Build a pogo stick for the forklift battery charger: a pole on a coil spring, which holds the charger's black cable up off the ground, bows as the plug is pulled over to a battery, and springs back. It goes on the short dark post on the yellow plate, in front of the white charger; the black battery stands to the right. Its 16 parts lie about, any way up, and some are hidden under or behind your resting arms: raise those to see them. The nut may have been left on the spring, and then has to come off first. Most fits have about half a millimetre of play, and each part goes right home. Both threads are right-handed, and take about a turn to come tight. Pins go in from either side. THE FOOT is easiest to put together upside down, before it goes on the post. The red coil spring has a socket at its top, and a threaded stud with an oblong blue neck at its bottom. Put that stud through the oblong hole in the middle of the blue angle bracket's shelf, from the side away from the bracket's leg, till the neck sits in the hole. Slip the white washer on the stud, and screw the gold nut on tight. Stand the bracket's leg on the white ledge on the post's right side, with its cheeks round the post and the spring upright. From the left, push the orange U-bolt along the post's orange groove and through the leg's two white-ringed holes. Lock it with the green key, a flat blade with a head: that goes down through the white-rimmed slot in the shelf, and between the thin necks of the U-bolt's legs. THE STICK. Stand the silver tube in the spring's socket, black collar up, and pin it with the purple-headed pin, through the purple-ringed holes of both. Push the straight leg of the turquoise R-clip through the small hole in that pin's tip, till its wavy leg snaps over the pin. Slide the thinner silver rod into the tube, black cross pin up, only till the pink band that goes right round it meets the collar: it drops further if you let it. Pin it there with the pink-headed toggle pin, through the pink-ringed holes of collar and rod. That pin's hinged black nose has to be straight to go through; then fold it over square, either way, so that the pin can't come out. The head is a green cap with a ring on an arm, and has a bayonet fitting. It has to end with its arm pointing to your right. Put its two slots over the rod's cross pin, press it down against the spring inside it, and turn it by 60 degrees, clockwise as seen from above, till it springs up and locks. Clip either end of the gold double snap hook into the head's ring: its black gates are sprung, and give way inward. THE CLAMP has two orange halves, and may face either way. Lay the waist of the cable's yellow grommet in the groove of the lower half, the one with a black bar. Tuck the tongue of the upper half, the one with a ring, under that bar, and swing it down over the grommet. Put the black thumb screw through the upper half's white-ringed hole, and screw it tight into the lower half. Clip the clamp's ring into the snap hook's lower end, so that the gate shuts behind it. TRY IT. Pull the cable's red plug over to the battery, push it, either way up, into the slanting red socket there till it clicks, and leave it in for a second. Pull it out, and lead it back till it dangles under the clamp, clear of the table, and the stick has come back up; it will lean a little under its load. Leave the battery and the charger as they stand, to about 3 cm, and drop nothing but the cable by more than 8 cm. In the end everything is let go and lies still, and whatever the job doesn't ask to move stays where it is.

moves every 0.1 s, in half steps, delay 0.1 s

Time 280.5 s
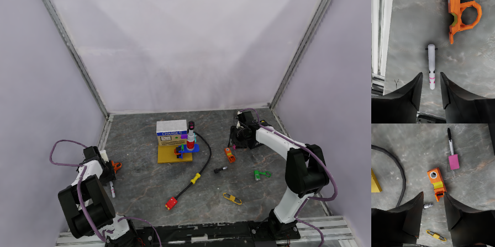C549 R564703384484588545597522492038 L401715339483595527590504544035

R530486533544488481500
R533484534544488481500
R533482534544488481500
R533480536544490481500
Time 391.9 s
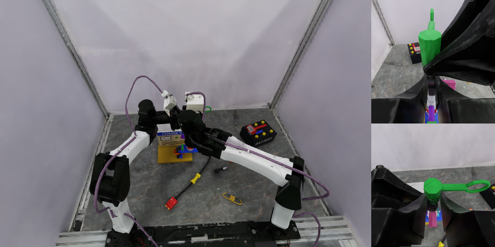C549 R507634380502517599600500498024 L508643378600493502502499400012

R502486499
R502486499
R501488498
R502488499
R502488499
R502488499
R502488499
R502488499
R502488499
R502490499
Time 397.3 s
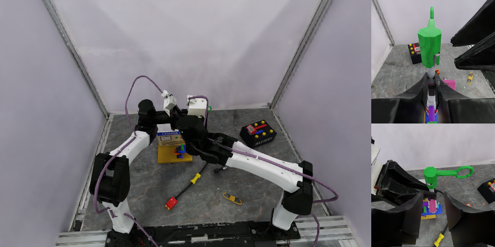C549 R508629371503515599600502497039 L508643378600493502502499400013

R599578476456490492500 L456506498498494499526
R615584473450488492500 L415518500492490500500
R614594475444488495500 L388552501484472501500
R602612473440486492500 L385570504480456502500
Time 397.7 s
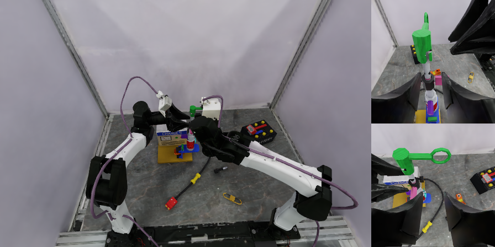C549 R520636367501528596600499499039 L504641377600492504504503400040

R590628474435484492505 L403584495476448505500
R583634476435482492505 L413586502477442509500
R575636480435480492505 L410594512476440517505
R572634481436480494500 L404608520473436522505
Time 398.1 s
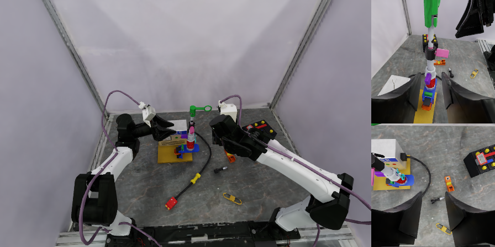C549 R539652365500556583600495503044 L485649373595494530529497404041

R561632489438478495500 L400618521467438530505
R555634495441476496500 L400628514462440536500
R545636504443476498500 L401630510460446543500
R539640512443476498500 L399636502457450546500
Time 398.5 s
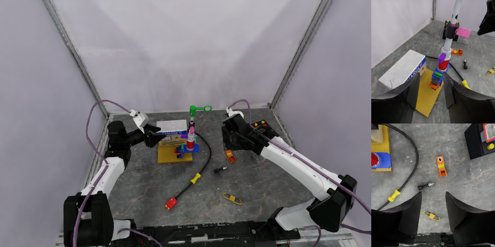C549 R553670364500577564600494508045 L471657375582508557557496418045

R528646525445476497500 L401638495454456551500
R525652530447476497500 L402636491453460553500
R521648538452476499500 L401624487452466556500
R519644543457478502500 L401608487454472557500
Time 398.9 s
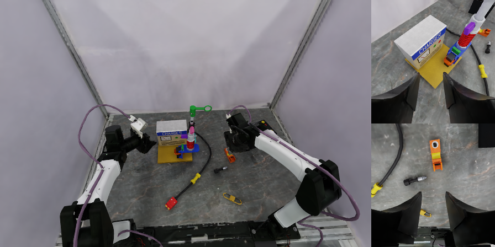C549 R559687366500590544599493513045 L459670374565531569573497432045

R514640550461480503500 L399594490455478559505
R512634557464482504500 L401600489451484560505
R502586551479486506500 L401606483444488560505
R496542543492488509500 L402606478442492558500
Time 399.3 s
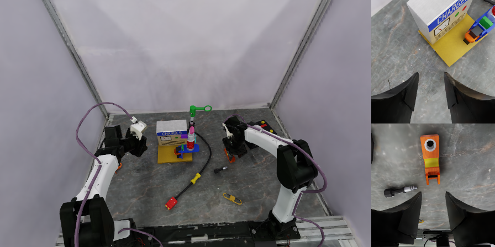C549 R564712371502598519598494521045 L444682373542560569582509443050

R491506527501492510500 L403598474441498556500
R490494524503492510500 L405592473441502555500
R492496521502494508500 L406590471438508553500
R493498519502496508500 L408586470438512551500
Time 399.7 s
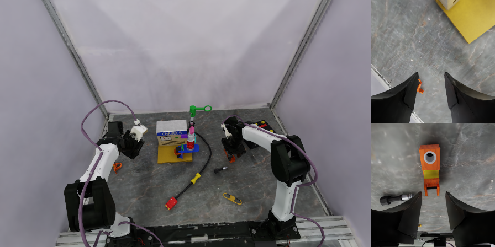C549 R564715373500599516597496524045 L432693372521582553580517442051

R496502516502498506500 L411584467435516548500
R498506509 L413580465434518544500
R501510502 L414578462431522541500
R500508500 L414576460430524537500
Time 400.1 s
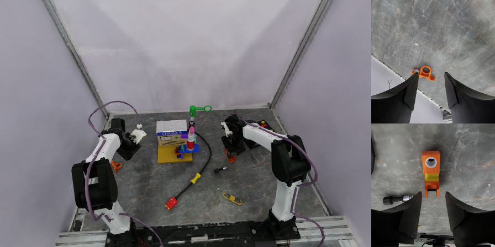C549 R564714376497598518597498525045 L420703371503595531573519434051

R499506498 L417574459428528533500
L419572457426530532500
L442552458442524521500
L466534462456518513500
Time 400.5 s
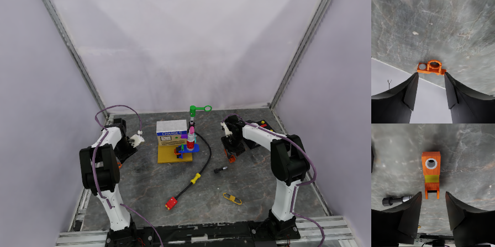C549 R564715376497598518597498525045 L408712370489599506563512423051

L486516465470512504500
L492510473478508502500
L496512478481506499500
L496512478481504499500
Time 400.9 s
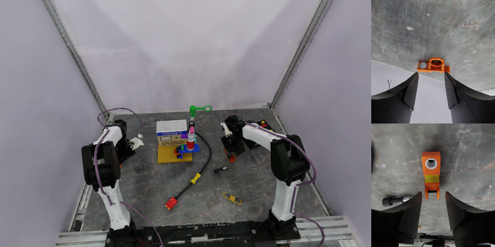C549 R564715376497598518597498525045 L406714368485599499559508420051

L498514480483504499500
L499516482485502498500
L500512485489500499500
L500504492
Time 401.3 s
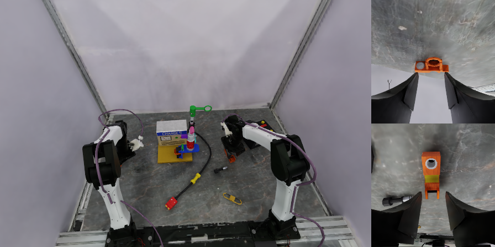C549 R564715376497598518597498525045 L405715366485599493557503418051

hold
L501496502
L501496504
L501496504
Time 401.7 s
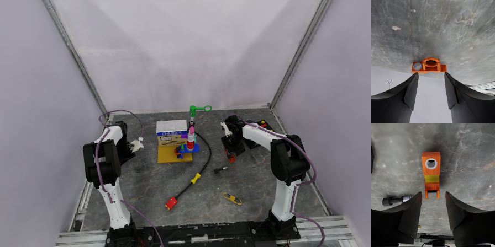C549 R564715376497598518597498525045 L405716365485598491557501418051

L501498504
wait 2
R499512502 L498510501
R495522506501498502500 L496520499
R495522506 L496522499
R497528503 L496530495
R499530498 L497534490498500499500
R499532496 L498540486
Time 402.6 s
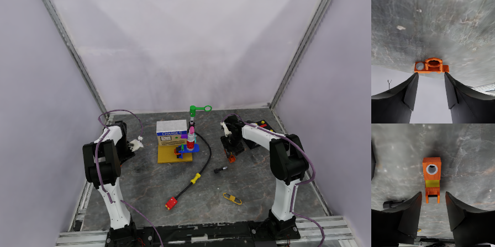C549 R563716378496598520597499525045 L404716367485599493558503418051

R500530494 L500538485493502498500
R501530489 L500540485493502498500
R503532489 L500540485493502498500
R503534489 L500542485494502500500
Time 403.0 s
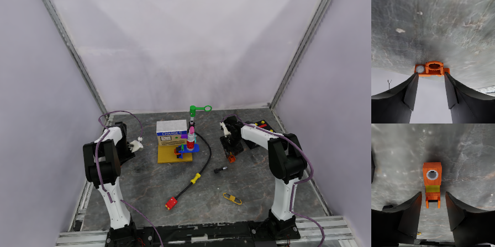C549 R562718378496598520597499525045 L404718367485599492558503419051

R503530489 L500538485494502500500
R503526489 L502532485496502499500
R502520487 L502528485496502499500
R502516487 L502524485495502497500
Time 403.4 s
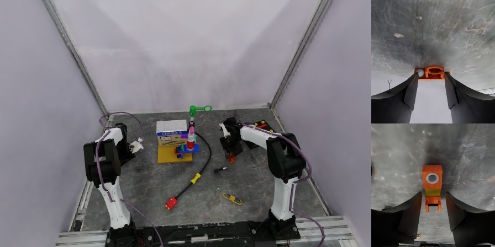C549 R562720379496598520597499525045 L404720366485598492558503419051

R504516486 L502520487495502497500
R504516486 L502520487495502497500
R502514487 L502518487496502499500
R502510491 L504516491
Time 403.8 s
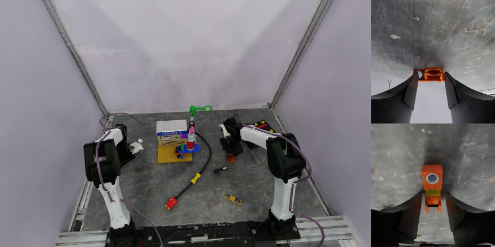C549 R563722378496598519597499525045 L404721365485598492558502418051

R501504496 L501510496
hold
hold
hold
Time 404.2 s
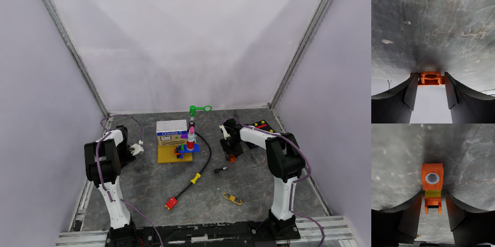C549 R563723377496598518597499525045 L404723365485598491557501418051

hold
hold
R500500500501500502460 L501498498498500501460
R500500500501500502460 L502498499498500501460
R500500500501500502467 L500498500500500500460
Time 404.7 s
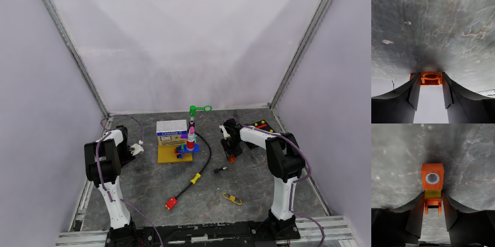C549 R563723377496598518597499526031 L404723365485598491557501418037

R500498500501500502473 L501498502500500500468
R500498500501500502473 L501498502500500500468
R500498500501500502473 L501498502500500500468
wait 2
R498464492501496502490 L503464503506496498490
R495428483500492500490 L506432505514490498490
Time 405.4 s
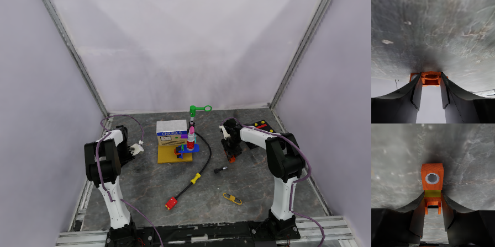C549 R563723377496598518597499526028 L404723365485598491557501418033

R488418460500484500490 L510426507526480497490
R483410442502474499490 L517420514540472495490
R476416432504468499490 L518426520552464493490
R470434417501462498490 L523448514554462491490
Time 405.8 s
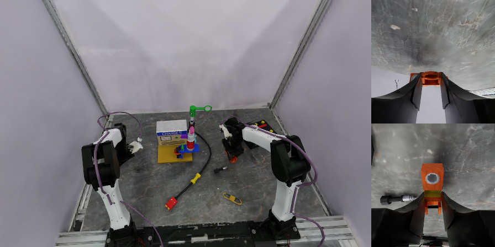C549 R563717373494598516595501530028 L405718364485599494561505421034

R466454412499460496490 L523464516554460491490
R467464414496458495490 L523470522555458490490
R466468418499458496490 L522466531560458491490
R463470423499458496490 L521462536562458490490
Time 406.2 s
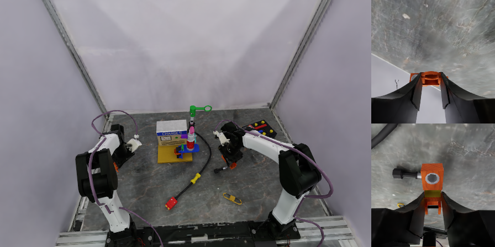C549 R557710360491598515586501550028 L408713363487598513574519435034

R462474426501460496490 L522460539564458490490
R459478429501460498490 L522460541564458490490
R458486433501460498490 L522460541566460489490
R459492437501460498490 L523460545566460491490
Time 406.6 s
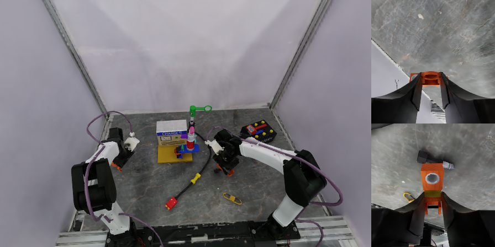C549 R550709348489599512574500567028 L410711363484594531585529456034

R455496446501460498490 L523458545566460491490
R455500453502460499490 L522456548567460493490
R454502463504462501490 L520456546569460493490
R456504471504466501490 L515454546569458493490
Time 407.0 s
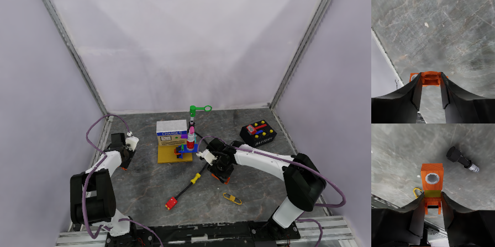C549 R543711339488599507558501581028 L414711364481586548591533477034

R456508477504466501490 L513452546569458493490
R454512484504468501490 L512448549571456494490
R455520488502466499490 L511448547571456494490
R457528489501466498490 L511446545573456493490
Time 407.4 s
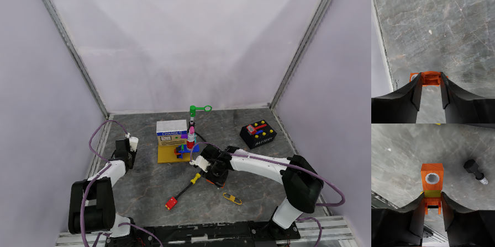C549 R537712335486599507544500590028 L417711365473574561594534500034

R457530494501466498490 L508444543571458494490
R454528501502466499490 L506442542571458494490
R460530505502474501490 L505442540569462493490
R467532509502480501490 L504444536567464493490
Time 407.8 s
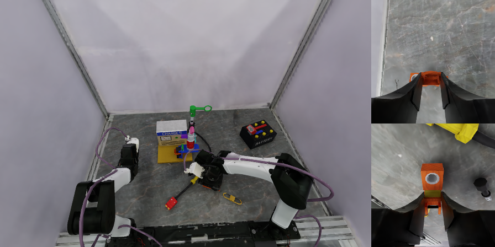C549 R533717333487599503531501595028 L420711367464563569593532519034

R474526512505488503490 L503448532562464492490
R479524508505492503490 L504454530560466493490
R485516504 L506460527558466492490
R490510501 L505462524556466492490
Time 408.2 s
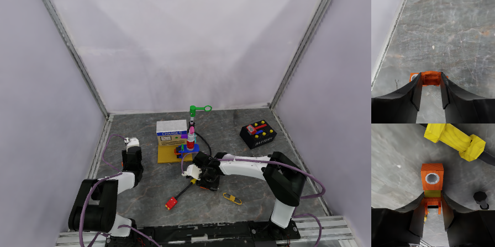C549 R530722334485599503524500597028 L422709369454547575589525539034

R492506500 L504462522557466490490
R493506498 L504460520558466492490
R494506495 L504462515557466490490
R494506495 L504464515557466490490
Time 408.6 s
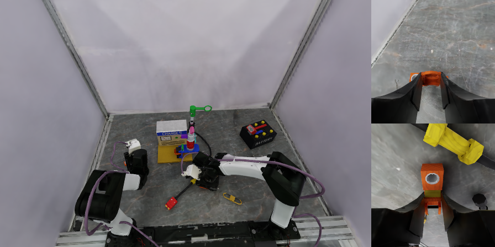C549 R530723334484599504524500597028 L423710371446537576584518551034

R497506497 L502480514552472491490
R497504497 L499494511545476491490
R499504496 L497502505537482491490
R499504496 L498490507533488492490
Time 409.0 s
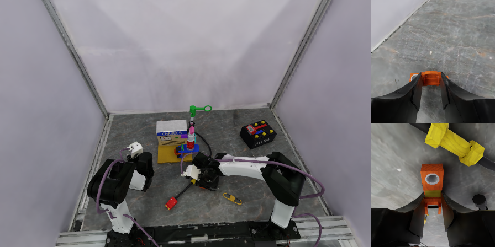C549 R529723334484599504523499597028 L424712372438527573578510562034

R499504498 L501482510531492493490
R499504498 L501482510527494492490
R499504496 L502488508523494493490
R499504498 L504490505521496494490
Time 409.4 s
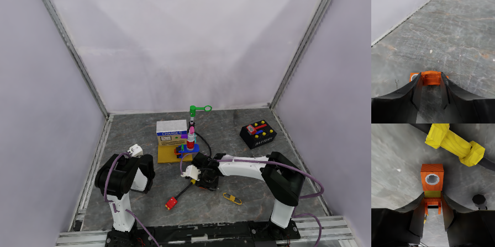C549 R529723334485599505523499597028 L424716372435523573575506565034

R499504498 L503494503519496494490
R499504498 L503498503515498496490
R499504498 L504502501513498494490
R499504498 L504502501509500495490
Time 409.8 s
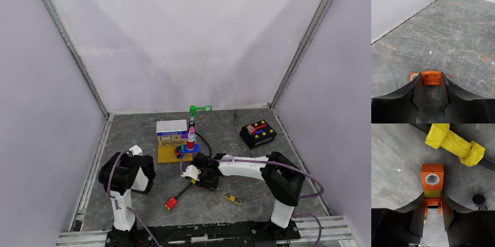C549 R529723334485599505523499597028 L424716373434520572574503567034

R499504496 L506502498507500496490
R499504498 L506502498505502496490
R499504498 L506500498
R499504496 L506500498
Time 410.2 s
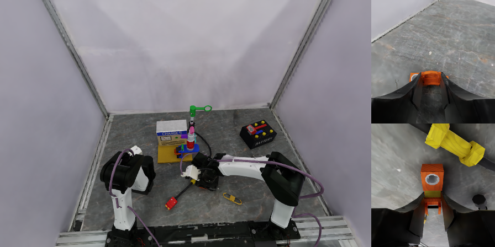C549 R529723334485599505523499597028 L423716373434518572574500568033

R499504496 L505500496
R499504498 L506500498
R499504498 L506500498
R499504496 L504500501
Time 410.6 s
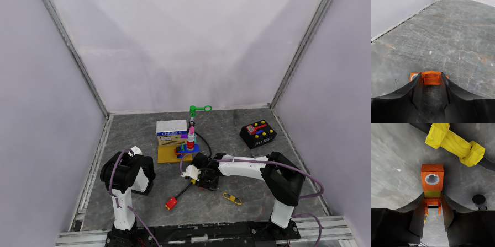C549 R529723334485599505523499597028 L424716373434518573574499568033

R499502498 L504500501
R499504498
R499504496
R499504496
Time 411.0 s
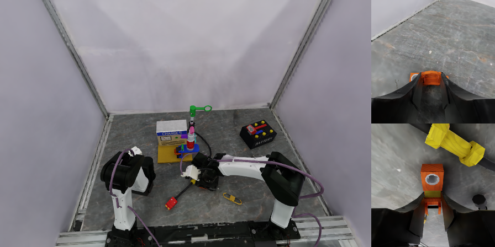C549 R529723334485599505523499597028 L424717373434518573574498567034

R499504498498500499516 L501500502500500500516
R499504498498500499516 L501500502500500500516
R499504498498500499515 L501500502500500500515
R501502496
R500502494 L496496501
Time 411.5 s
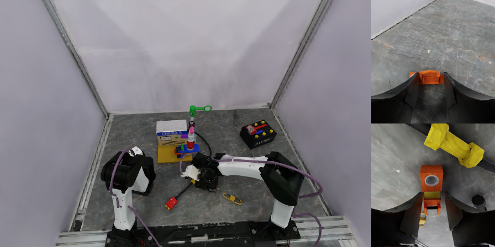C549 R529723335486599505522498597042 L424717373435519574575499566048

R500502494 L496496501
R501502496 L496496501
R501464498498496499500 L517472479498504501500
R501426498498492499500 L535448456498508501500
R494418508499474496500 L533442455492524502500
R484418523504458499500 L518442468490536501500
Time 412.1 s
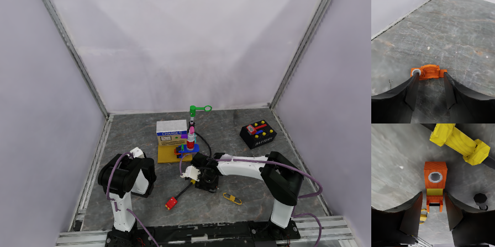C549 R530721333488599502520501598042 L428714370439520576578500563048

R480434531506446498500 L494466481482546503500
R484450530505440494500 L489486484473554508500
R486466529504436491500 L498492492471564508500
R486470531504434491500 L509494495469570509500
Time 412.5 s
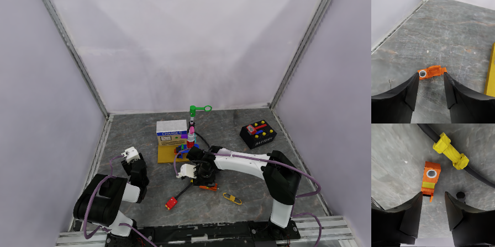C549 R525713337488599500497499600042 L426706366453524585587500549048

R484472532504432493500 L512500497469572509500
R481474535506432492500 L513504496469574509500
R481480535507432494500 L516506499471576508500
R481484537507432494500 L515496508475578507500
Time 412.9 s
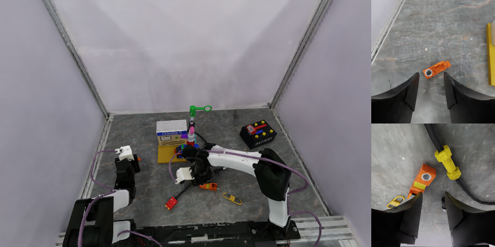C549 R522713341493600497467501594042 L423706364476536590597505524048

R484488538508432491500 L515482516483580507500
R483490540508432493500 L515480516485580506500
R481496543508432493500 L517488514485580506500
R481500543508432493500 L515500510483580505500
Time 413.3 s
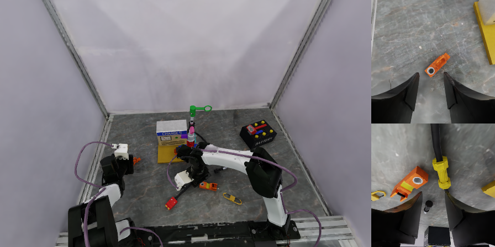C549 R518716345497600495439502580042 L421706365503547588600506494048

R487494535509450495500 L514508506484580503500
R495484526510468497500 L512510505484578503500
R499474519508484500500 L514514504486578502500
R501470518508492500500 L515518502488576501500
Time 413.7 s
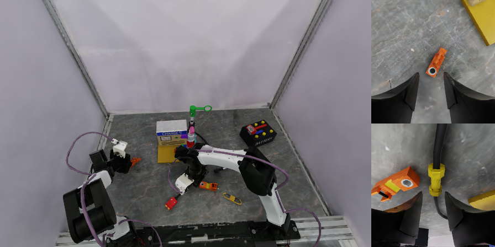C549 R515719348500600495423503564042 L420709366529557577592503462048

R501470516508496500500 L516526499488576501500
R503470516508496500500 L515530496487574499500
R502474514506498500500 L517518493493556498500
R505480509 L516502489499536496500
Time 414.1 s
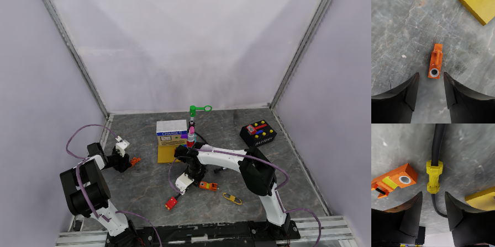C549 R515718349501600497421502562042 L420716368550565557576499435048

R504482505 L516486485505520494500
R501486504 L512478497509512495500
R499486502 L506476505509508495500
R497486503 L502476508511506495500
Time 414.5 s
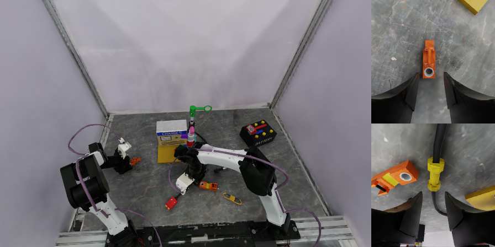C549 R516717349502600498421503561042 L422718366556566549569496427048

R497488503 L500476508509504495500
R497490503 L498480509508502498500
R498494501 L500486508
L501492504
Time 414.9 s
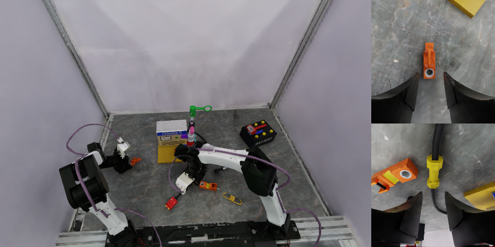C549 R515715349501600499421502561042 L422716366559563550567497426048

L501494502
L501496502
L499496502
hold
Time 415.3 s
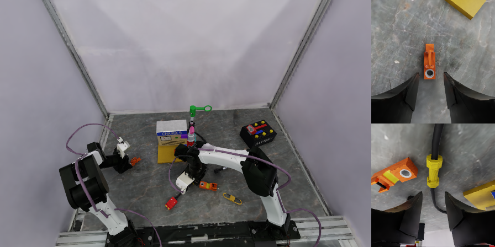C549 R515715349501600499421501561042 L422715367559563551567497426048

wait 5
R501514498502506506500 L502510506501500504500
R501522498505508511500 L505516509504500505500
R503528497508510514500 L504522513504500507500
R501526498508512514500 L507528508502500506500
